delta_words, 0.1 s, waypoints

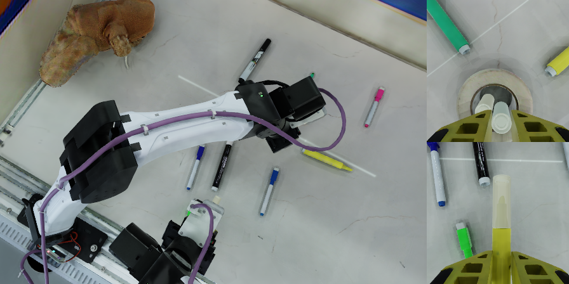R -22 697 19, 30 82 48, 87 -4 -49, 14. L 159 700 233, 38 91 18, 42 0 -91, 13. Camera 758, 0 96 28, 100 0 0

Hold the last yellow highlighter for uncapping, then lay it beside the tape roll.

R left 20 up 50 away 25 tipaway 2 ccw 35 tipright 48 close 14 L left 1 tipaway 0 close 13
